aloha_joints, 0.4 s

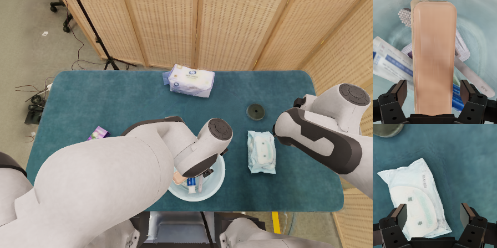R joints 3 -10 -26 -154 -8 145 -43, 373 -402 151, 0 0 -100, -31 -95 0, 65. L joints -41 7 -7 -146 2 140 -45, 265 -51 81, -13 17 -98, -78 -63 0, 64. Camera 139 -24 858, 37 1 -93, 3 -100 0
[-0.724, 0.120, -0.128, -2.549, 0.039, 2.452, -0.778, 0.76, 0.046, -0.180, -0.454, -2.697, -0.137, 2.524, -0.758, 0.76]

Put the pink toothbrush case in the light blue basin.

[-0.718, -0.030, -0.140, -2.588, 0.004, 2.390, -0.752, 0.76, 0.046, -0.180, -0.454, -2.697, -0.137, 2.524, -0.758, 0.76]
